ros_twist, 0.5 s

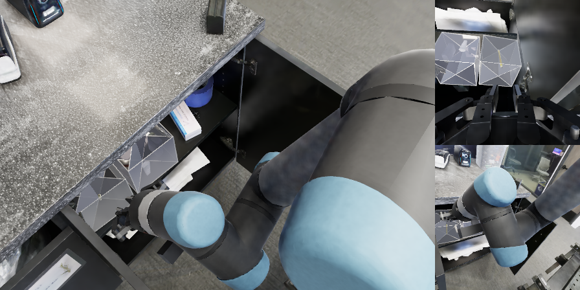R 632 251 348, 61 9 -79, -9 100 4, 22. Camera 309 348 1154, 31 -35 -88, -74 -67 0

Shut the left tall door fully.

twist: {linear: {x: -0.046, y: 0.221, z: -0.012}, angular: {x: -0.01, y: 0.36, z: -0.37}}
gripper: {position: 0.022}
